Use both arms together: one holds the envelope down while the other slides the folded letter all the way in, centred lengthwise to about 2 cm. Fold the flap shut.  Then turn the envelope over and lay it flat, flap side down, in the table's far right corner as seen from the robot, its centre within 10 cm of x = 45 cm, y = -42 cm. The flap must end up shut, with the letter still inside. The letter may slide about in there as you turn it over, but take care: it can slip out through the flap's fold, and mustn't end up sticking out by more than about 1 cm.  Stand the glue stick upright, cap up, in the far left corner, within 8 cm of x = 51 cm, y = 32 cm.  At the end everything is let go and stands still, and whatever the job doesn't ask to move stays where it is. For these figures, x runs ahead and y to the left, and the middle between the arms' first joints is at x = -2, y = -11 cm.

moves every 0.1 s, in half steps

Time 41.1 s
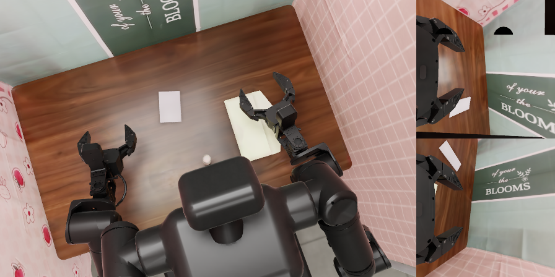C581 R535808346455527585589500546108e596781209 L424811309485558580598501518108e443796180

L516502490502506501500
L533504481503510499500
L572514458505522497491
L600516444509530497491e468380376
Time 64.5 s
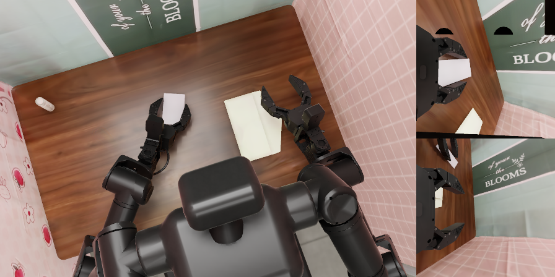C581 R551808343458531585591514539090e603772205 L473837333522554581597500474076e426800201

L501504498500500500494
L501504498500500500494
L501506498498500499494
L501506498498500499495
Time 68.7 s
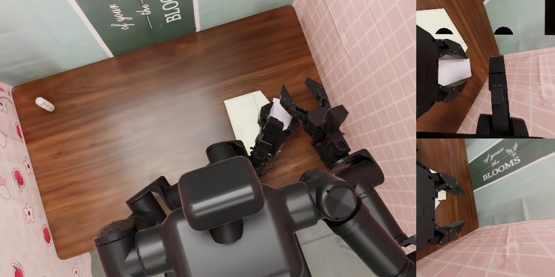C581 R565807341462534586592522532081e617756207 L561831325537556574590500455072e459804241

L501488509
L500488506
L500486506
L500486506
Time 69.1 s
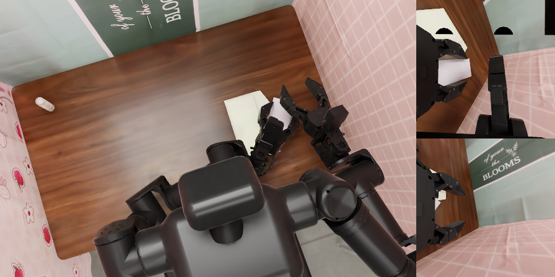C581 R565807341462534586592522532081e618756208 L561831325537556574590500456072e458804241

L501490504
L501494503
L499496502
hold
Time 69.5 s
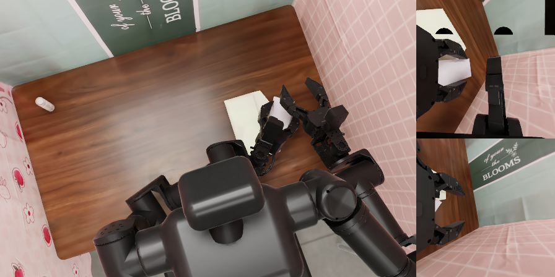C581 R565807341462534586592522532081e618756208 L561830326537555575590500456072e458804242

hold
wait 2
L499514497500502500490
L495528496
L493534496
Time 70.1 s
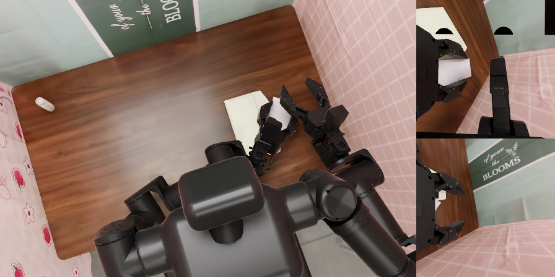C581 R565807341462534586592522532081e618756208 L561833326538554575590499456071e457804241

L497528497
L499524496
L499524497e490496512
L499516497499500502514e492496512
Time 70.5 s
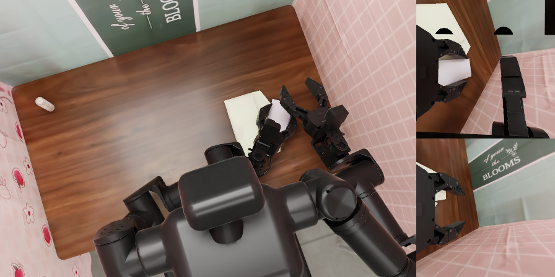C581 R565807341462534586592522532081e618756208 L561836325538555575590499455072e456804241

L497506501501500503513
L500504500499500502510
L500504500
hold
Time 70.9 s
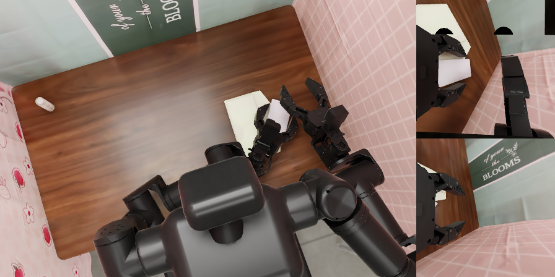C581 R565807341462534586592522532081e618756208 L561837325537555575590500456083e456804242

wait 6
L495476503500500500496
L492452506
L478456522496500501473
L462480534490498505475
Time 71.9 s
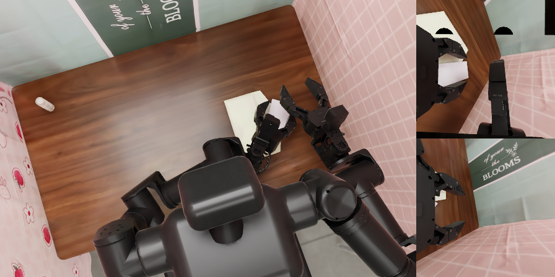C581 R565807341462534586592522532081e618756207 L557832327536559572589500455068e455803245

R497514489498498499500 L450488545489496507460
R497528478496494499500 L452490545488498505469e480482544
R491558451492488498500 L449490547488498505460e478478550
R489582429492484498500 L444496551489498509469
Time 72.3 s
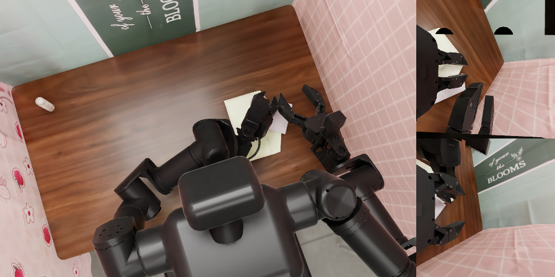C581 R563814334457536583590522538081e617754206 L548831336533567566590500456022e452800252

R490596421490482497500 L459514535492498506472
R491598424489484496500 L478528522497498503484
R494578454492490498500 L490536505497498501495
R497560482 L493532502e480492510
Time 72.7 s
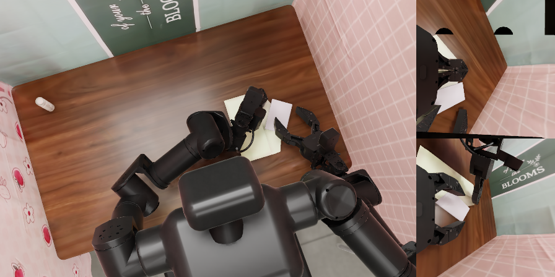C581 R562832322450542576587523545081e616755205 L544835340531570565590500457000e451798255

R497534501 L499520497e478490516
R497524503 L496510501
R497510503e503508509 L496508499
R499508497e506502508 L494508498
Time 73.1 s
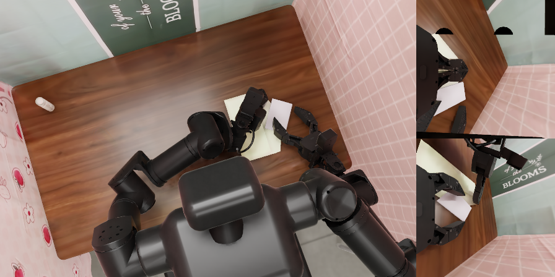C581 R561835323450540576586522545081e615758206 L544836340531569565590500457000e449797257

R499508496 L494508498
R501508496 L494506498
R501508496 L496506499
R502508494 L496506499
R501508496 L496506499
R501508496 L496506499
R501508496 L496506499
R501508496 L496506499
R501508496 L496504499
R501508496 L496504499
R501508496 L496506499
R501508496 L496506499
R488504492 L496506499
R476498490 L496504499
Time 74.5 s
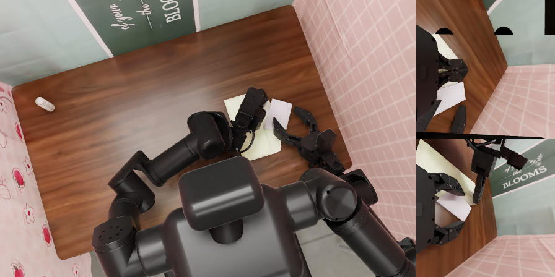C581 R561835323450541577587522545081e615758207 L544836340531569565590499457000e449797257

R466500489 L496504499
R464500493 L496506499
R463500497 L496506499
R463500497 L496504499
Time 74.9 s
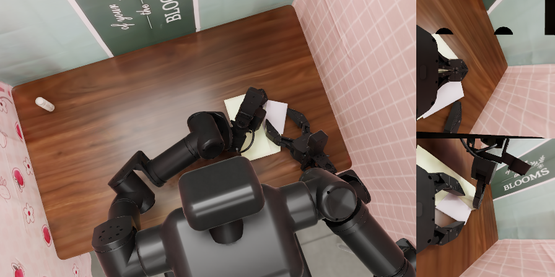C581 R554835321450541576587522545081e614759206 L544836340531569565590499457000e449797257

R465500497 L496504499
R465500497 L496506499
R463500497e501512509 L496506499
R463500497e503512511 L496504499
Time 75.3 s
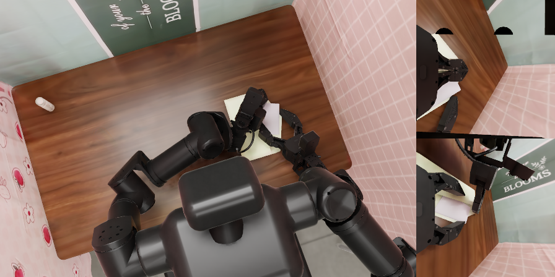C581 R549835321451541577587522544082e613761206 L544836340531569565590499457000e448797257

R461500496 L496504499
R461500496 L496506499
R472500497 L499506497
R484500497 L499506497
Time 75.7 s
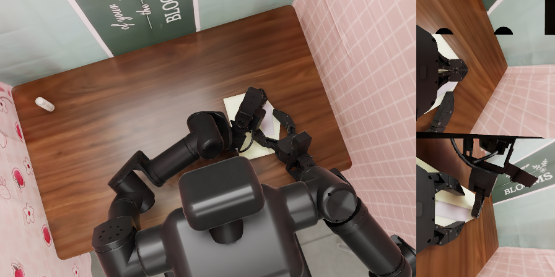C581 R543835321450541576587522545082e613763207 L544836340531569565591500458000e448797257

R494500498 L499506497
R494500498 L499504497
R496500499 L499504497
R496500499 L499506497
R496500499 L499506497
L499504497
L499504497
L499506497
L499506497
L499504497
L499504497
R487500496 L499506497
R475500492500502500500 L499506497
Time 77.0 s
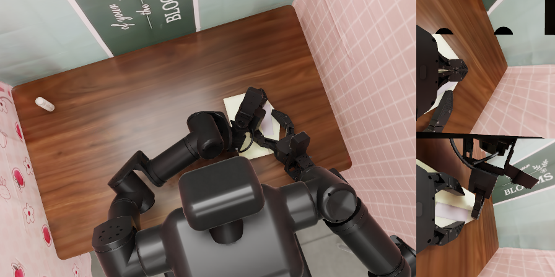C581 R541835320450541576587522544082e612764207 L544836340531569565591500458000e448797257

R470500490 L499504497
R471500491499502502500 L499504497
R471500491 L499506497
R471500491500504500500e501510509 L499506497
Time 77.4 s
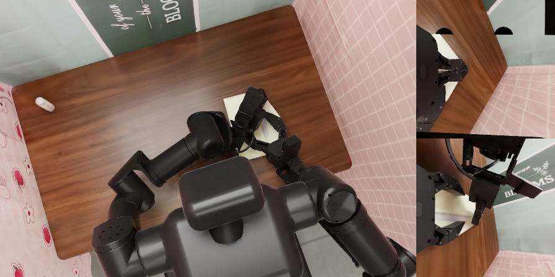C581 R536835319451541577587522544082e610766206 L544836340531569565591500458000e448797257

R471502491e503510511 L499504497
R466500487 L499504497
R470502495 L499506497
R468502500 L499506497
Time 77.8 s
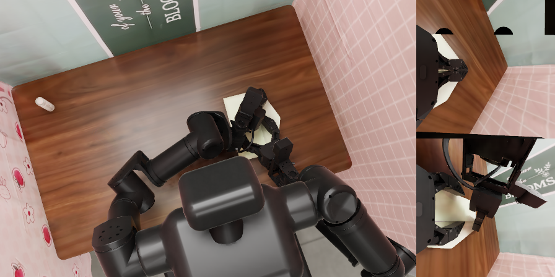C581 R530835317453541578588522542083e609768207 L544836340531569566591500458000e448797257

R477500501 L499506496
R488500498e505506510 L502506494
R494500498e508502509 L502506494
R494500498 L502506494
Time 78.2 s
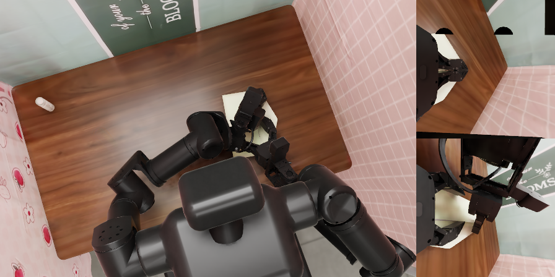C581 R529835318453541578588522542083e609769208 L543836340530569566591500458000e448797257

R496500499 L504506495
R497500497 L504504495
R497500497 L502504494
L504506495
L504506495
L502504494
L504504495
L504506495
L504506495
R506496500 L504504495
R515490500 L504504495
R556482508500504500488 L504486495
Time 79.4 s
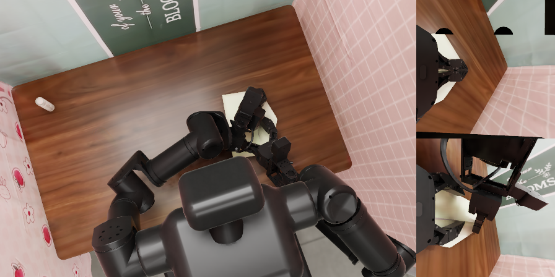C581 R531835317452542577588523542080e611767208 L543836340530569565591500458000e448797257

R593478517502506501489 L505468497e497486522
R616472525504508501479 L501460498503496499514e496490513
R626472528504510501484 L495456503508488496511
R604458529511516512482 L488474486506478494531
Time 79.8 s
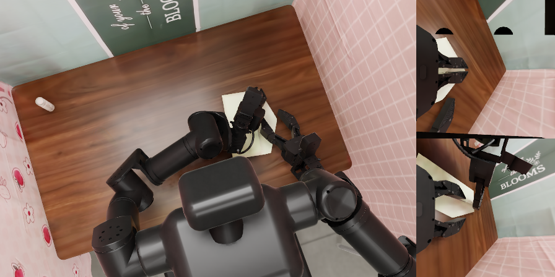C581 R550831320455541579589525537062e616758207 L541832340526569567592502462009e447796258

R582442533516522522489 L480486479506470494525
R548426534522530536493 L476496471506468494540e504524455
R524410537530532545500 L476496471507468492529e503520457
R507430530524524537500 L475496473506468494540
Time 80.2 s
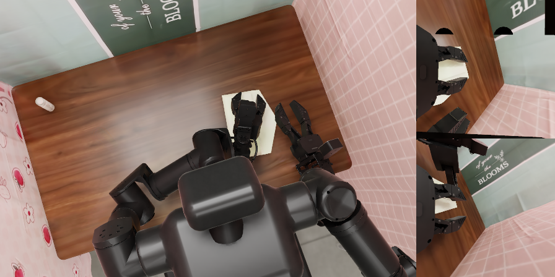C581 R560818326464519591587543526051e609760201 L533832336510565575599501485050e448801249

R505452523515518524500e494526511 L476496471506468494529
R506470514509510511500e520510523 L478494472507468492540
R500484506 L479494472507470492528
R503490503 L489494482504478493525
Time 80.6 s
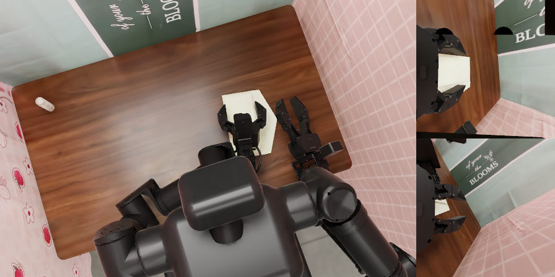C581 R560813329469510594583550522051e609762204 L526832330492561579599498511097e452805238

R505490504 L497494489502486494514e526508466
R507490504e515500513 L501490498503494497507e517506478
R506490506e515500513 L507494498
R501494503 L505488504
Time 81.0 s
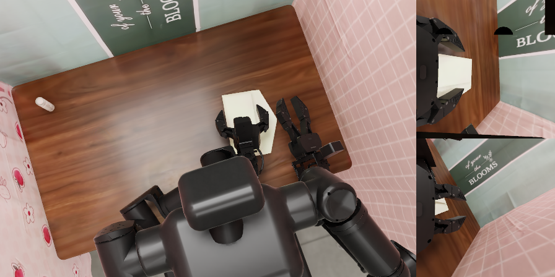C581 R561812329469510595584550522051e611762205 L525833329489561579599498515108e454806235

R503496503 L505488504
R502496501 L505490504
L505490504
L505490504
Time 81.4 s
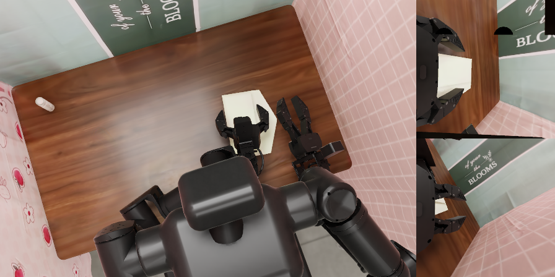C581 R561811329470509595584550522051e611762205 L525832329489561579599498515108e454806235

L504492501
L502496501
hold
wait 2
L500518500
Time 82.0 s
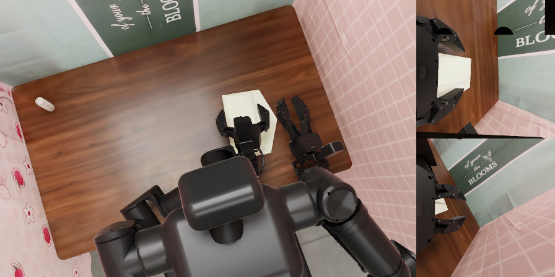C581 R561811329470509595584550522051e611762205 L525832329490560579599496515108e454806235

L500536500
L499540497
L497532497
L497522497e507502483
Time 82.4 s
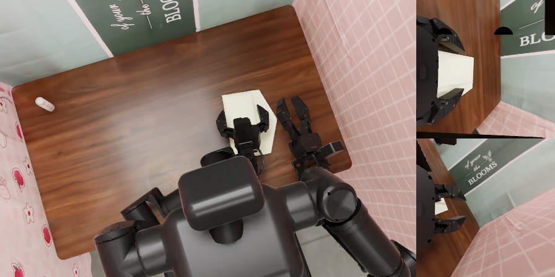C581 R561811329470509595584550522051e611762205 L526837330490560580599496515108e455806233

L497520497e509502484
L497516497497498501495
L500506500498498499495
L500502500500500500494
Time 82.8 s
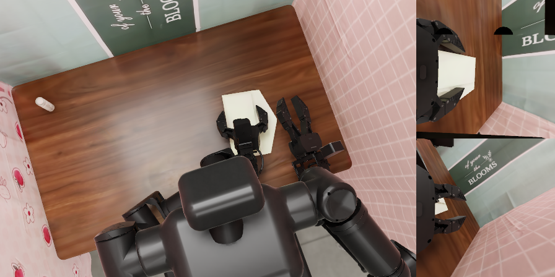C581 R561811329470509595584550522051e611762205 L526839329490560579599496516104e456806232

L498502499500500500494
L498502499500500500494
L498504499499500502494
L498504499499500502494
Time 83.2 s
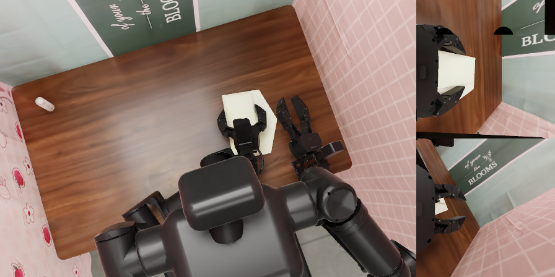C581 R561811329470509595584550522051e611762205 L525839329490560579599496516098e456806232

L499504497500500500494
L501504498498500499494
L501506498497500501494
L501506498497500501494
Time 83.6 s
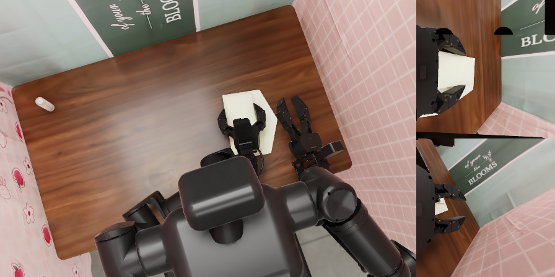C581 R561811329470509595584550522051e611762205 L525838330489560579599496516095e456806232

L501506498498500499494
L501506498498502499495
L501506498498502499507
L499506497
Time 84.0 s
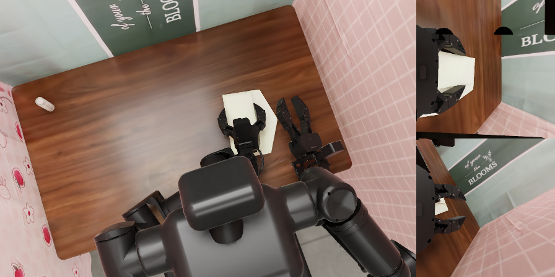C581 R561811329470509595584550522051e611762205 L525838330490560579599496516094e456806232

L499506496
L499506497
L499506497
L499506497
L499506497
L499506497
L499506497
L499506497
L499506497
L499506497
L499506497
L499506497
L501494498499502502500
L501482498499504502500
L502480501497518501500
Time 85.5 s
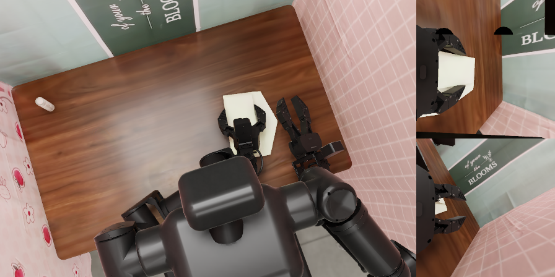C581 R561811329470509595584550522051e611762205 L526838328493562578599497512094e454806233

L504480506498532499500
Re511500512 L500482513500536500500
Re513500513 L502482513502538501500
L502482513502540501500
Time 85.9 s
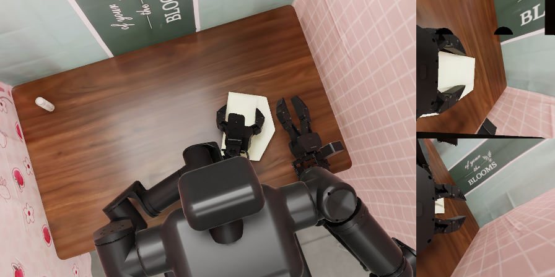C581 R561811329469509595584550522051e612762206 L528837329515564576599497483094e441804238

L500482513499540502500
L500480513499538502500
L502480513502538501500
R498500499505498491500 L502482513501538503500
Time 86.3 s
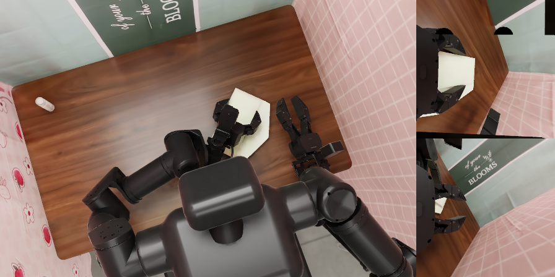C581 R561811329469509595584549523051e612762206 L529836329536566566589496455094e429798247

R497498497510496482500 L501484511499538502500
R494494494520494462500 L501478511499540502500
R493492489530494447500 L496478511499542504500
R493494489534494440500 L496468513497542503500
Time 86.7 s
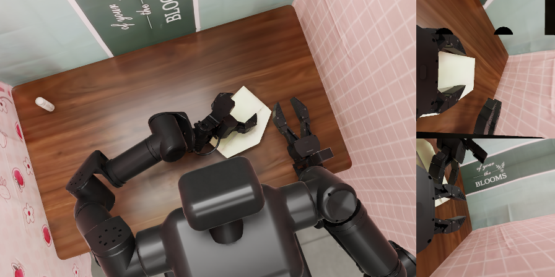C581 R558810326466503594593516534051e609764205 L531832329555568549571494429094e421788257

R493492489535492438500e498510506 L492464512497542503500
R493490489533492437500e510502509 L492456512497544503500e478438556
R489490488533488435500 L487452513497546503500e486432556
R492492487535490436500 L489442513497546503500
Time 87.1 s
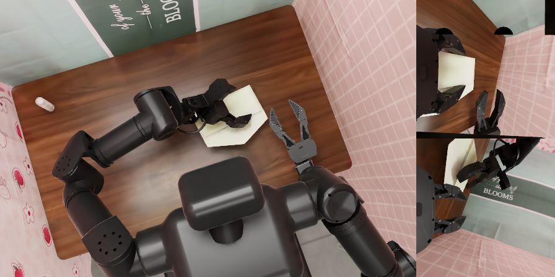C581 R555808324459497591587469538051e609765205 L530825329566570527546491412094e417777267

R495494488535492438500 L489438513497546503500
R493492489535492438500e516482501 L492438512495546503500
R493488489535492436500e526472504 L490442512494546504500
R484486484533488435500 L491444510497546503500
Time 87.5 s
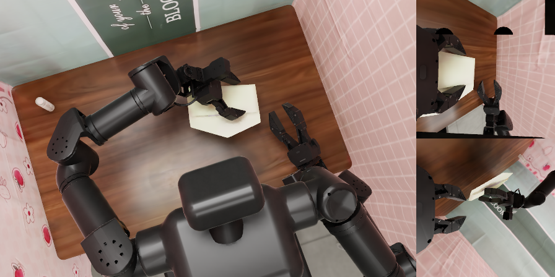C581 R552807320450496586553420528051e610763204 L528812328570571495508484402094e419759280

R488486484535490438500 L491446510497544503500
R485486487529492448500e513472494 L493464510499530504500
R480488489524494459500e519470500 L496476511501518503500
R462490488513494479500 L499492504499508502500
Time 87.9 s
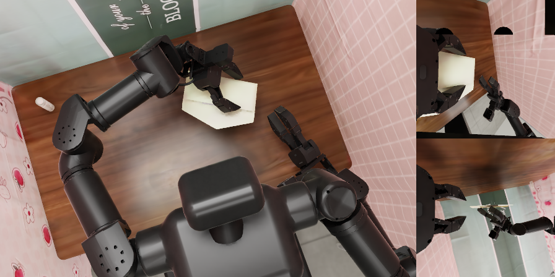C581 R548806318444499583520403512051e611758202 L526805329566572479489482402094e423751285

R457494490504498495500 L503496503
R472496495
R489494501e510496507
R497498501e516494509
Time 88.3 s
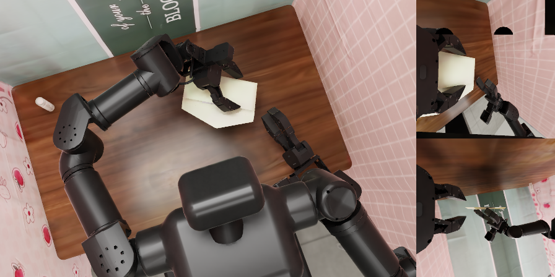C581 R544806317444499583519402511051e610758202 L526805330566572479489482402094e424750286

R496496499
hold
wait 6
R485500520500500500493
R470500543498500499493
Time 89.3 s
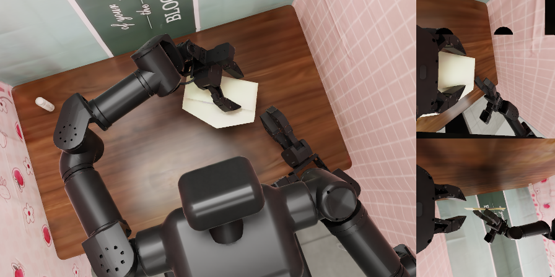C581 R542806319444500583518403512047e611760204 L526805330566572479489482402094e424750286

R462494553500500500487
R462492553502500501490e506544540
R465494550502500501487e509540543
R463496543502498501492
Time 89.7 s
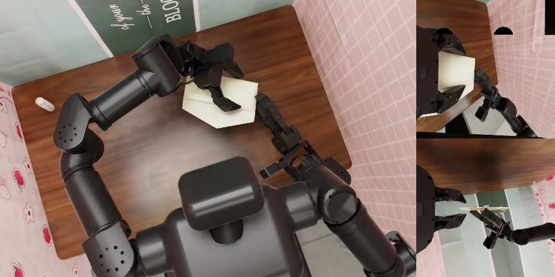C581 R535806329444500583518402512033e611768210 L526805330566572479489482402094e424750286

R471496537502500501489
R477498533502500501492
R488500519500500500471
R496502507500500500474
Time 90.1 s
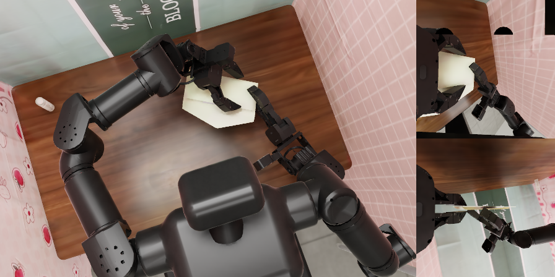C581 R532805334444499583518402512017e610773213 L526805330566572479489482402094e424750286

R499502502500500500484
R499498502500500500493
R499498502500500500493
R499498502500500500493
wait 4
L500500500500500500514
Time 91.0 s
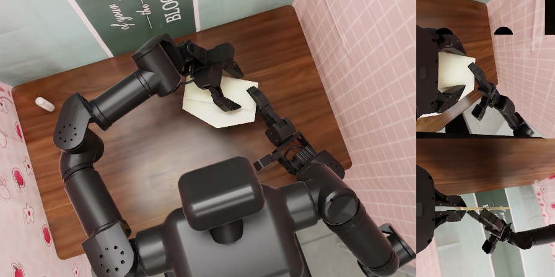C581 R532805334444500583518402512008e610774213 L526805330566573480489483402095e424750286

L500500500500500500514
L502476501501498498509
L505450504
R504504508 L493448496501480490480
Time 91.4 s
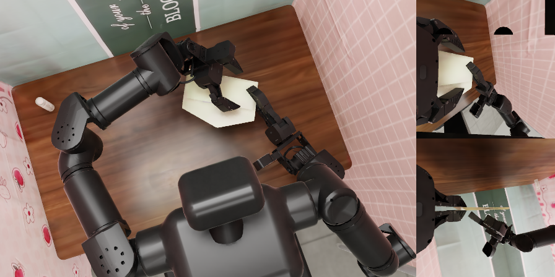C581 R532805335444500583518402512008e610774214 L527799330568571482492483402105e422749284

R505502516 L480462483499464483479
R509504538e514514534 L467480466494458479460
R512504554e516522547 L470480461495456475469
R512502561 L466482462497454476460
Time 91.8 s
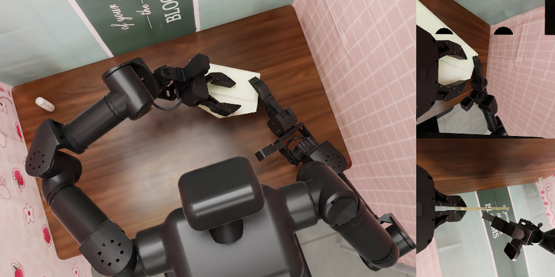C581 R534805343444500583519403512008e612777220 L521794325580560505522479405064e406759269

R511500562 L465484459497454476471
R508500547 L467484460497454476460e450566381
R507500530 L467484460495454475469e458556375
R503504511 L470500463497462478470
